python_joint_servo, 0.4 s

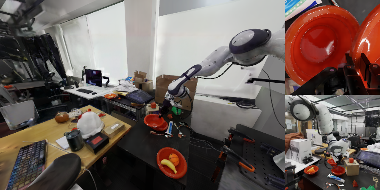R joints -34 57 30 -102 2 153 -10, 645 16 138, 6 43 -90, 13 89 44, 16. Camera 250 592 616, 70 -62 -37, -66 -75 1
arm.servo_j([-0.592, 0.993, 0.528, -1.772, 0.030, 2.665, -0.177])
arm.gripper.move(0.016)

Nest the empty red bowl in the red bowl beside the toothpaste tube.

arm.servo_j([-0.698, 0.984, 0.544, -1.805, 0.048, 2.655, -0.250])
arm.gripper.move(0.000)
